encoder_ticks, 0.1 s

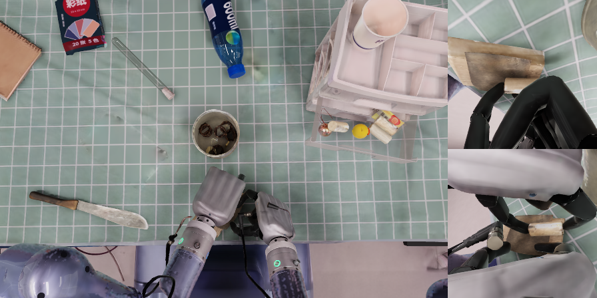R joints 40 -108 16 -114 -8 86 -33, 282 -40 39, -2 81 -58, 88 -27 -40, 35, tips 1 94 120, -12 124 145, -13 78 80, -33 85 79, -50 86 72. L joints -91 -110 -2 -100 2 83 48, 324 -22 38, -15 -33 -93, 91 -42 1, 48, tips 17 89 125, 35 130 145, 29 86 80, 43 86 70, 61 88 61. Camera 347 -27 801, 11 2 -99, 3 -100 -2
2506,815,2231,746,1952,3023,1673,35,1,94,120,-12,124,145,-13,78,80,-33,85,79,-50,86,72,1012,799,2029,910,2074,2991,2590,48,17,89,125,35,130,145,29,86,80,43,86,70,61,88,61

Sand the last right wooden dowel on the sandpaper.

2493,809,2208,764,1932,3008,1686,43,1,94,119,-12,123,145,-13,78,80,-33,85,79,-50,86,72,1023,791,2041,911,2089,2994,2582,0,17,89,125,35,130,145,29,86,80,43,86,70,61,88,61
